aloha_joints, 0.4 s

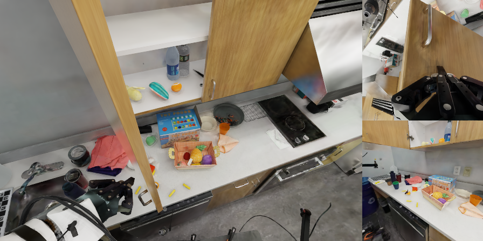R joints -46 -72 40 -93 19 82 33, 285 270 693, 62 -47 -63, 58 82 -5, 1. Camera 91 159 1174, 62 -9 -78, -15 -99 0
[-0.804, -1.249, 0.691, -1.630, 0.326, 1.429, 0.579, 0.01]

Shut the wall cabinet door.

[-0.800, -1.247, 0.673, -1.627, 0.327, 1.458, 0.599, 0.00]
